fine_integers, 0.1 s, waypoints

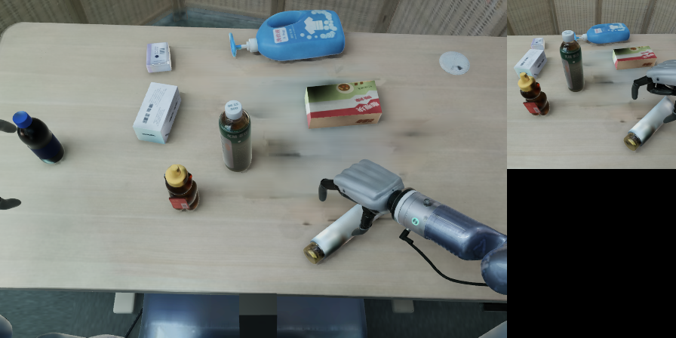R 291 -143 98, -41 49 -77, 76 66 1, 76, tips -47 77 125, -59 142 132, -60 81 85, -71 68 75, -75 71 47. L 285 391 256, 43 -38 -82, 90 14 41, 99, tips -9 65 137, 0 155 137, 8 93 80, 28 73 79, 49 83 86. Camera 11 7 834, 45 2 -89, 4 -100 0
29128,-14330,9760,-10280,-22676,-3886,7584,-4670,7716,12533,-5939,14178,13244,-5982,8109,8486,-7060,6833,7541,-7472,7117,4670,28543,39105,25613,17378,18405,237,9897,-885,6477,13684,-44,15494,13732,774,9298,7963,2771,7296,7907,4947,8323,8559

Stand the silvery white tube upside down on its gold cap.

28618,-14955,8333,-10353,-22565,-3910,8388,-4649,7784,12492,-5947,14098,13252,-5983,8109,8488,-7060,6833,7541,-7473,7117,4671,28543,39105,25613,17378,18405,237,9900,-885,6474,13685,-44,15494,13732,774,9298,7963,2771,7296,7907,4947,8323,8559
